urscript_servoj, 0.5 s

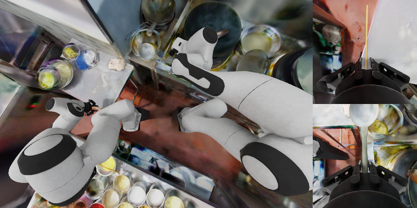R joints 31 -36 -14 -164 12 145 -96, 359 -102 212, 18 33 -92, 88 -48 0, 22. L joints 27 -34 68 -169 48 138 -78, 50 548 55, 1 -8 -100, 99 -16 2, 26. Camera -8 -32 864, 12 7 -99, 1 -100 -7
servoj([0.5344, -0.6321, -0.2418, -2.8636, 0.2072, 2.5225, -1.6838]) # right
rq_move(189) # right
servoj([0.4666, -0.5905, 1.1788, -2.9413, 0.8450, 2.3999, -1.3599]) # left
rq_move(177) # left

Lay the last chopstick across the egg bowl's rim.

rq_move(255) # right
servoj([0.4466, -0.5513, 1.1750, -2.9341, 0.8535, 2.4271, -1.3750]) # left
